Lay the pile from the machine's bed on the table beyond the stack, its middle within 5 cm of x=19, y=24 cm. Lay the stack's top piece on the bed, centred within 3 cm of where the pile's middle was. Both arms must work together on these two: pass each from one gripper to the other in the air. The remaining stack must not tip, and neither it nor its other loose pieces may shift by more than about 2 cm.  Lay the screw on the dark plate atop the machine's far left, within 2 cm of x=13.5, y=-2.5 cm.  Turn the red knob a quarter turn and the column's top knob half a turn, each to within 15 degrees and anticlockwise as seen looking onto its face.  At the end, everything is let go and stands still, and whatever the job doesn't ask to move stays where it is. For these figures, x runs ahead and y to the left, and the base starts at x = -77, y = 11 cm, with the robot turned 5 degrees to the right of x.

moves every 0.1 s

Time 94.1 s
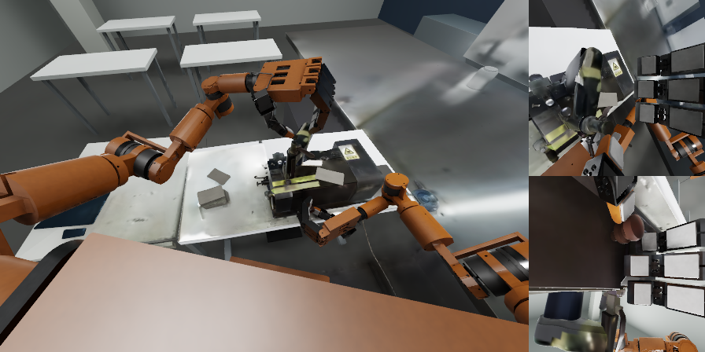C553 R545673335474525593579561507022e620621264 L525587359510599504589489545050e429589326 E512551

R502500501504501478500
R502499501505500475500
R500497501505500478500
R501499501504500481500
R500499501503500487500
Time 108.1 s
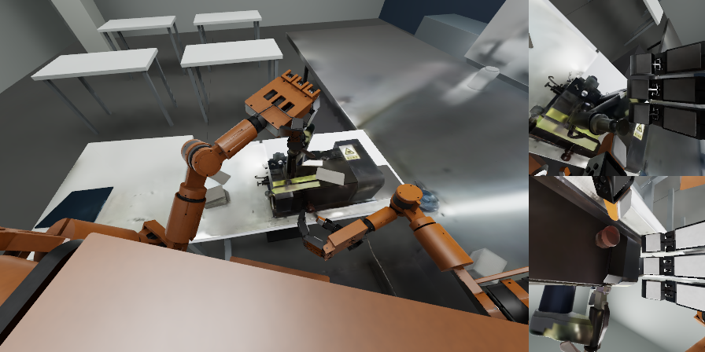C553 R547673324473524593579561507049e628627251 L524595360501600509500491600041e433628280 E512551

L499501498500500500518e496501501
L500501498500509500500
L500500498500519500500
L500498498500531500500
L501500496501533501500e436467570
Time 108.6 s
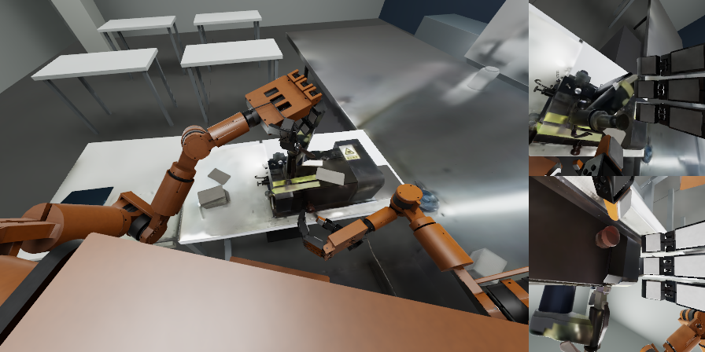C553 R547673324473524593579561507049e628627251 L525595358503599511530489595051e416623300 E512551

L498494500499526499500e466471544
L497493501497532498500e493471534
L500494497498541498500
L501497495498540498500
L500495495498534499500
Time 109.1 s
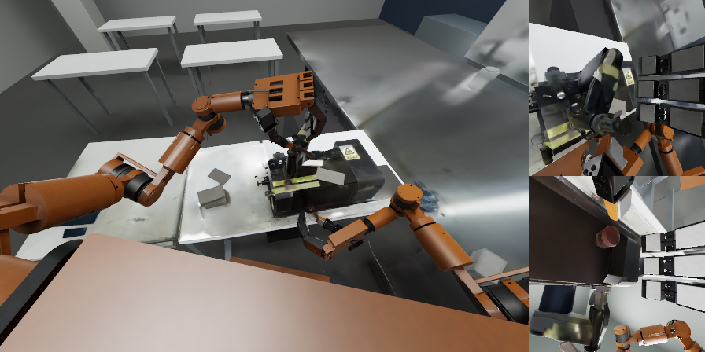C553 R547673324473524593579561507049e628627251 L524596359508600505580490559051e416605320 E512551

L501492496500523499494
L502493499500513499494
L502496498500506500500
L501497499
hold
